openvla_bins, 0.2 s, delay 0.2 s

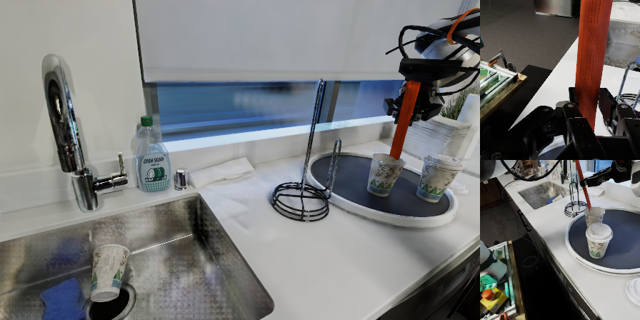R 426 -104 602, -60 58 -55, -78 -28 56, 24. Camera 392, 5 -91 -41

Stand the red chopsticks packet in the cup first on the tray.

129 140 136 127 127 128 0
